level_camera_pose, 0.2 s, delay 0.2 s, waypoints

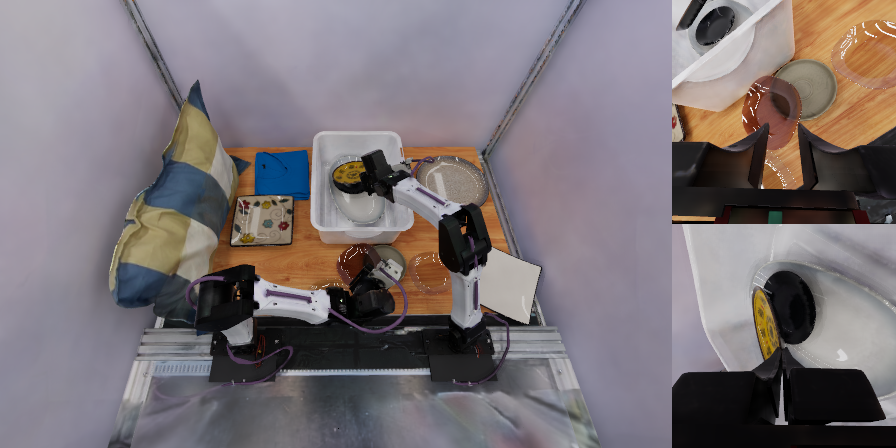R 103 834 676, 2 67 74, 36 68 -63, 3. L 104 846 330, 38 42 82, 82 26 -52, 34. Camera 963, 0 86 51, 100 -1 0
R526708419502567574536568437003 L526711332538542582582526448034

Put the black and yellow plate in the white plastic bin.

R525720425521575563529557423013 L529715328534534588564560452034
